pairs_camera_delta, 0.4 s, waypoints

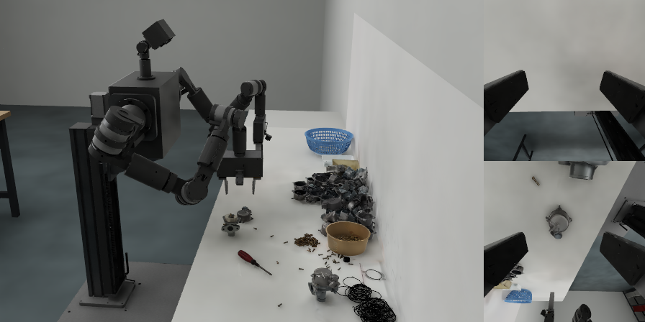R -7 101 1827, 1 78 62, -100 0 1, 86. L 77 -37 2310, -1 94 33, -12 33 -94, 86. Camera 853, 0 -94 -34

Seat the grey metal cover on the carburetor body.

R: position x=+8 y=+39 z=+36 rotation rx=-0.2 ry=-0.1 rz=+0.2 grip=-1 | L: position x=+0 y=+0 z=+0
